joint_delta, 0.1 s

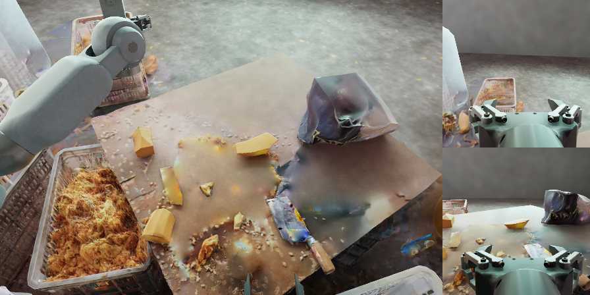R joints -103 78 33 129 9 -13 -4, 426 -202 166, 96 16 -23, 17 -99 1, 102. L joints -22 -74 35 -44 -85 25 -55, 906 281 472, 86 41 -31, 43 -90 0, 93. Camera 187 -134 866, 63 13 -76, 20 -98 0

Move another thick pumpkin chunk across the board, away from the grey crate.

L493498504502505497501501
